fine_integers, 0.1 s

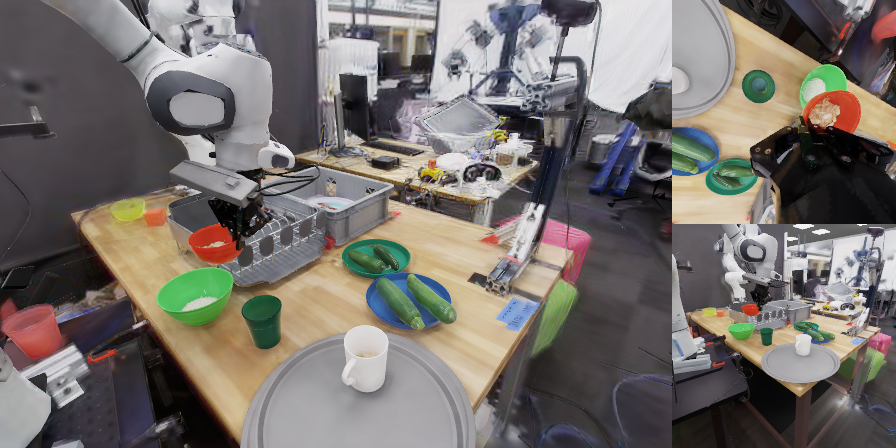R 404 69 186, -13 19 -97, -51 83 23, 5. Camera 235 -518 497, 51 74 -44, 81 -59 -5
40413,6935,18557,8247,-29337,-3297,497

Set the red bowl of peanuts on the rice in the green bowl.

35191,10971,16281,9215,-29295,-3134,16
